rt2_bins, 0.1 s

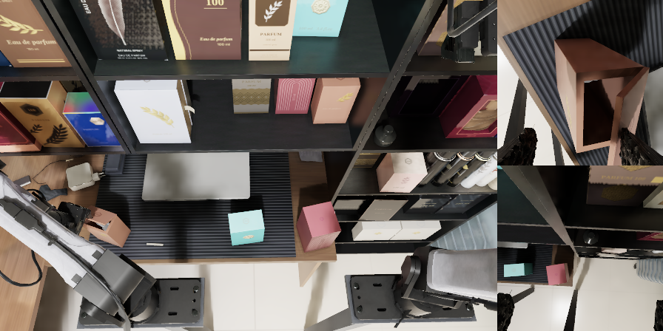R 276 -272 769, 47 0 -88, 0 -100 0, 94. L 232 487 184, 25 -11 -96, 90 -34 27, 58. Camera -88 49 1132, 47 -1 -89, -2 -100 0

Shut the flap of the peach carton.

0 128 128 128 128 128 128 0 128 128 126 128 128 128 96
